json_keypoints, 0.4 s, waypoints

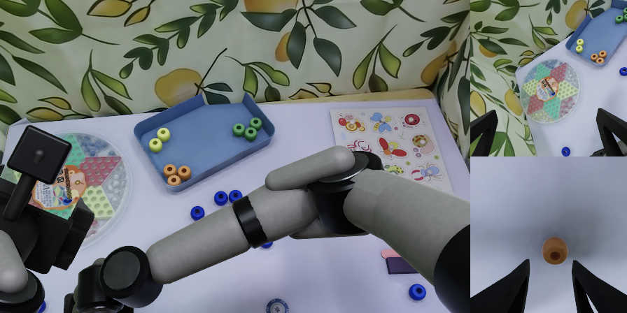R 199 226 48, 0 -1 -100, 0 100 -1, 39. L 282 239 368, 80 -2 -59, -34 -83 -43, 89. Camera 12 48 827, 53 -7 -85, -13 -99 0
{"right": {"points": [199.2, 227.3, 168.2, 198.8, 196.7, 48.5, 199.0, 255.4, 47.9]}, "left": {"points": [185.2, 242.1, 439.4, 262.9, 193.6, 344.5, 300.5, 284.6, 391.8]}}

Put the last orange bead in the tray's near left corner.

{"right": {"points": [198.5, 228.7, 167.9, 198.6, 198.5, 48.0, 198.9, 258.5, 47.8]}}
